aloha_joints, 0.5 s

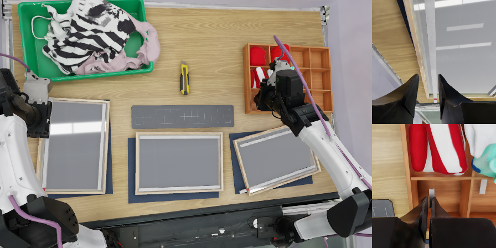R joints 14 114 83 -29 7 11, 447 -206 45, 49 0 -87, 1 -100 1, 6. L joints 24 121 99 -68 0 28, 334 474 61, -1 1 -100, -6 -100 0, 26. Camera 304 199 864, 7 -18 -98, -2 -98 18
[0.421, 2.103, 1.723, -1.182, 0.006, 0.492, 0.28, 0.249, 1.985, 1.445, -0.512, 0.126, 0.193, 0.07]

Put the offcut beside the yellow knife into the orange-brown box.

[0.421, 2.103, 1.723, -1.182, 0.006, 0.492, 0.29, 0.235, 1.998, 1.404, -0.438, 0.113, 0.185, 0.25]
